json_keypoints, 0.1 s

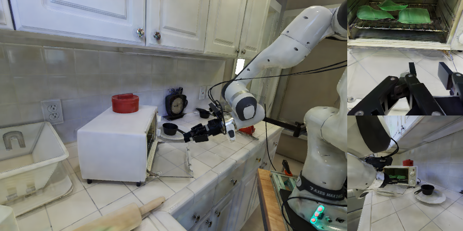R 504 -36 102, 86 32 -40, 36 -93 2, 38. Camera 348 647 435, 29 -90 -31, -94 -33 6
{"arm": {"points": [401.2, -75.0, 150.4, 493.9, -9.5, 101.8, 514.5, -63.3, 102.7]}}

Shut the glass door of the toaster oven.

{"arm": {"points": [388.9, -104.8, 147.7, 481.4, -52.5, 89.4, 493.3, -85.1, 89.3]}}
